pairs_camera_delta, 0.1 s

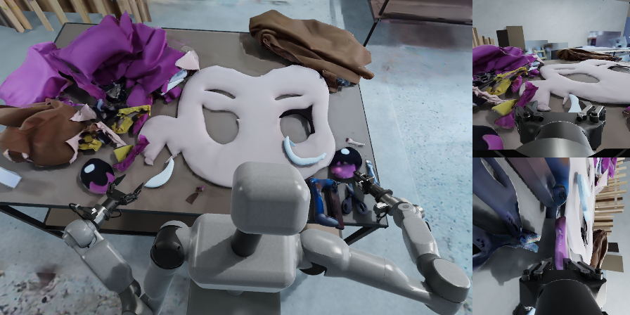R 543 71 1315, -37 -51 77, -16 -78 -60, 21. L -426 92 1172, 41 -64 65, 91 37 -20, 89. Camera 1196, 2 -49 -87

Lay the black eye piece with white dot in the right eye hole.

R: position x=+1 y=-2 z=-1 rotation rx=+0.3 ry=-0.1 rz=+0.1 grip=-21
